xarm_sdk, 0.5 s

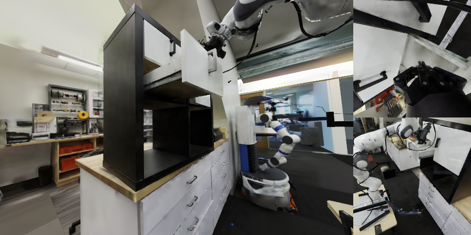R 630 -48 557, 68 16 -72, -69 -22 -70, 8. Camera 391 519 265, 56 -82 5, -82 -57 -5
arm.set_servo_cartesian([630.2, -48.0, 557.0, -135.9, -2.1, -74.6])
arm.set_gripper_position(74)

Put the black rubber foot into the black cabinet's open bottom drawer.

arm.set_servo_cartesian([670.2, -18.9, 501.9, -145.3, -5.1, -77.1])
arm.set_gripper_position(1)
